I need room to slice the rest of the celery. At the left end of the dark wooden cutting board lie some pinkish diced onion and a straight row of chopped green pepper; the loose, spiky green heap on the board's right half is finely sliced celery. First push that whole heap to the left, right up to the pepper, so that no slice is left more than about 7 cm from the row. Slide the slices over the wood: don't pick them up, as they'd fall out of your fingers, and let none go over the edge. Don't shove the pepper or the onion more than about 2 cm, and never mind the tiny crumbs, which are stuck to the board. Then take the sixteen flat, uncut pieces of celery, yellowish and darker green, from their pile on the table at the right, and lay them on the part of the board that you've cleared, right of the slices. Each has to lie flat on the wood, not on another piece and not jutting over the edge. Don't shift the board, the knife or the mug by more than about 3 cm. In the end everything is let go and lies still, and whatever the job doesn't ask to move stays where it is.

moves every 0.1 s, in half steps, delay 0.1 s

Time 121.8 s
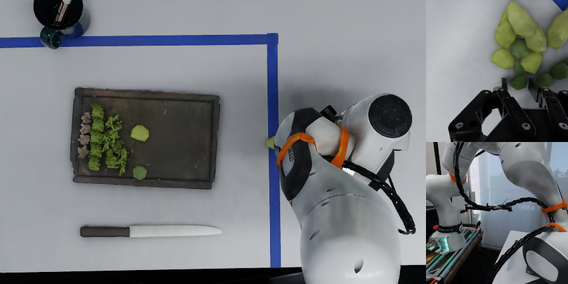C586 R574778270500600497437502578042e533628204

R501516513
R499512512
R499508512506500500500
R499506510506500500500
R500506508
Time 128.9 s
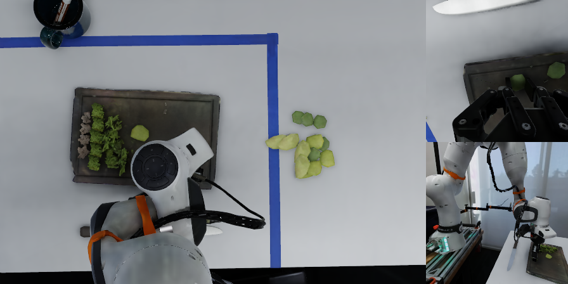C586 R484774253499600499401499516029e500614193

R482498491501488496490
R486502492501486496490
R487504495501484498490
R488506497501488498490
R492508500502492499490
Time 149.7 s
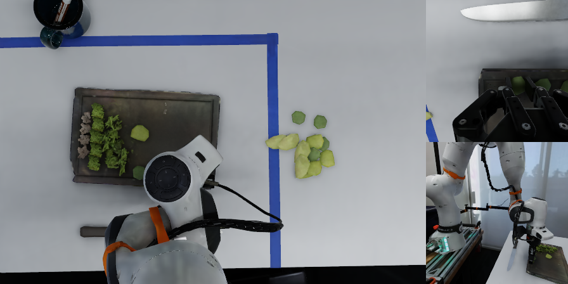C586 R491774248500600498400501504029e503613192

R500518516
R500514516
R499512518
R497512518
R497512518
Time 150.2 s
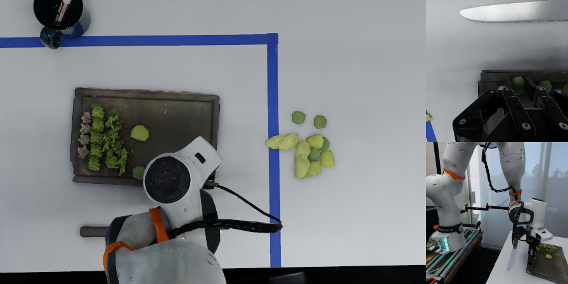C586 R491775248500600498400501505029e502613193

R498512516
R498510514
R499506512
R500502508
hold
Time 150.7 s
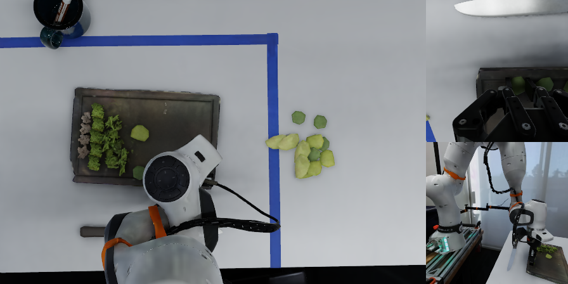C586 R490777249500600500400500506029e501615194

hold
hold
R501498496
R501498496
R501498496
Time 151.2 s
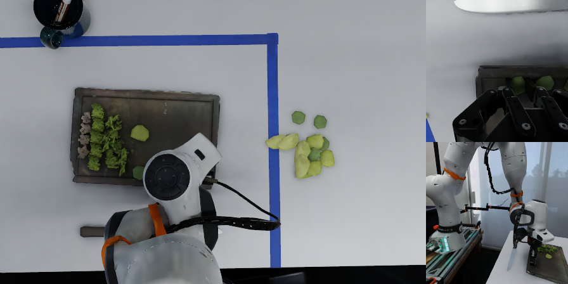C586 R490777250500600500400500505029e501615194

R501498496
R501498496
R501498496
R501498496
R501498496
R501498496
R501498496
R501498496
R501498496
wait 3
R501496498500500500514
R500496500500500500506
R500496500500500500506
R500496500
R500496500
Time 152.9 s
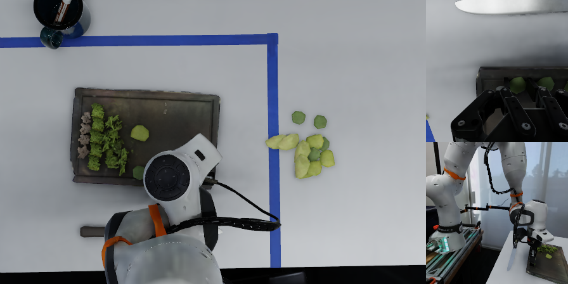C586 R490777250500600500400501505034e501615194

R500496500
R500486500
R500478500
R515464506
R528452511
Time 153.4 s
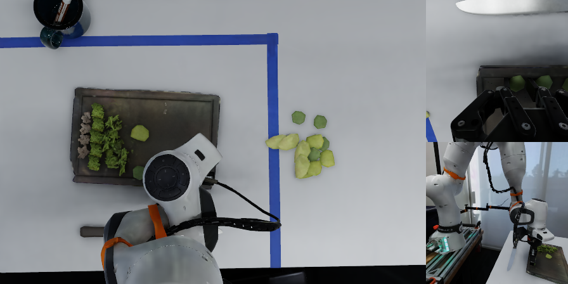C586 R490775250500600500400500505035e502613193

R554456524500500500511
R574466534499500502511
R569480530499500502508
R571492535
R567500542
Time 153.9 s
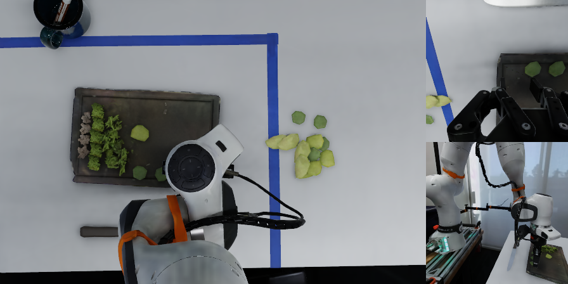C586 R501768254500600500400500506046e507610190

R570504549
R574506557
R577510560
R577516561
R576522563
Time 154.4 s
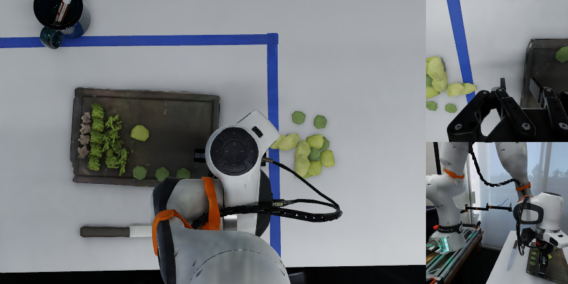C586 R516766260501600500400501506046e514610190

R576524563
R574526563
R576526565
R576526565
R576526565
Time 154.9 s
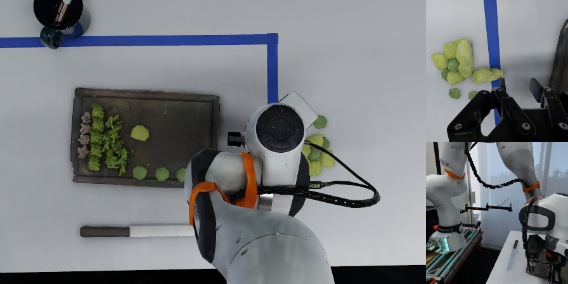C586 R533765268501600500400501506046e521613193

R574526565
R565528560
R554528555
R537528547
R529528541
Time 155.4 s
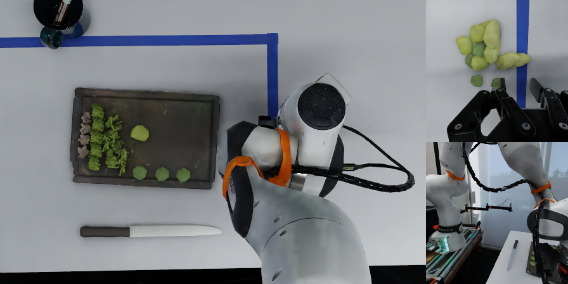C586 R547765275501600500400501506046e526617196

R523528537
R520528534
R519526532
R517526529
R512526526
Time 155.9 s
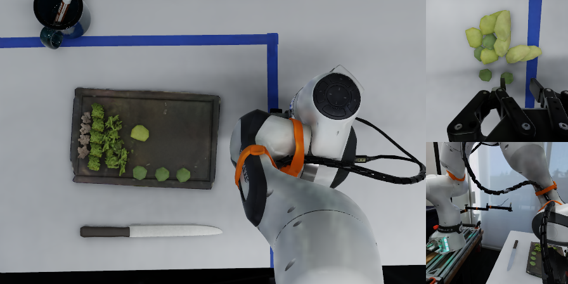C586 R552765279501600500400501505046e529619198

R512526526
R512526526
R512526526
R508526525
R505526522
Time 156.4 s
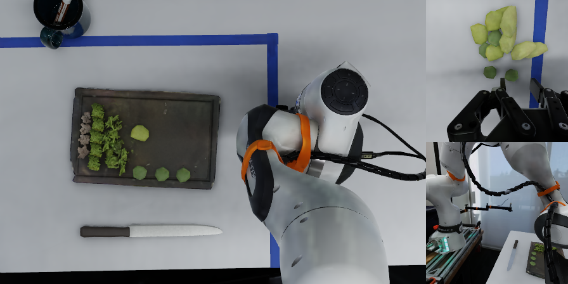C586 R554765280501600500400501505046e530620199

R501526519
R499526518
R498524516
R500522515
R501516511
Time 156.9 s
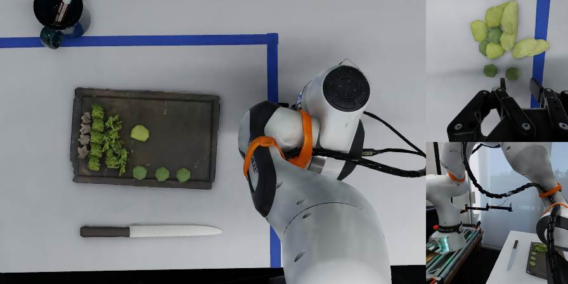C586 R554768282500600499400500505046e531622200

R500508506
R501502504
hold
R499494498
R499496496
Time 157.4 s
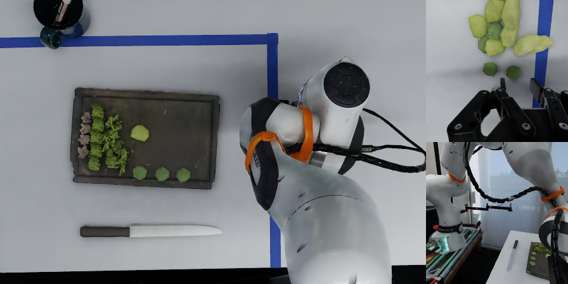C586 R555769283499600500400500505046e531624201

R499496496
R499496496
R499496496
R499496496
R499496496
R499496496
R499496496
R499496496
R499496496
R499496496
R499498496
R499498496
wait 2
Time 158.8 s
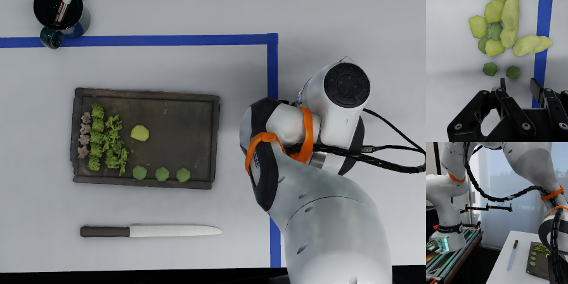C586 R555769283499600499400499505046e531623201

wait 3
R499518502
R499534502
R499534502
R500544506
R499548510
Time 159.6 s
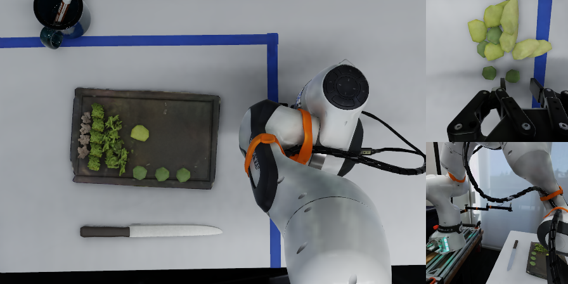C586 R554770281499600498400499505046e531624201

R501548513
R502544515
R502540517
R503538519
R503538521
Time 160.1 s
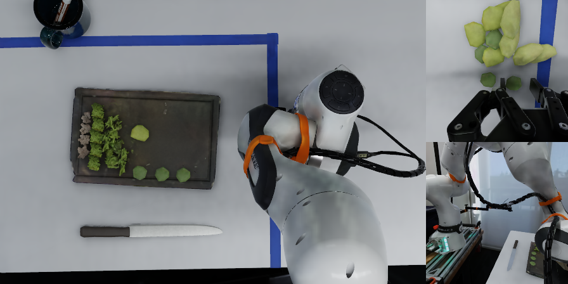C586 R554775280499600498400499505046e532626203

R502536523
R504534524
R504530526
R504528526
R504524526
